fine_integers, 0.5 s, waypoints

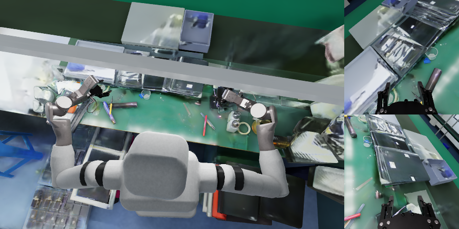R 445 -275 204, 61 61 -51, 79 -42 44, 57. L 452 335 206, 65 -47 -60, -72 -64 -28, 64. Camera -1 -39 1139, 31 1 -95, 3 -100 0
44496,-27515,20369,-20696,-16089,-14836,5688,45205,33496,20570,23843,-12697,13433,6425

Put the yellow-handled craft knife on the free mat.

41640,-24770,16398,-16410,-23222,-10873,4926,43644,33591,17184,22402,-18509,9483,5760
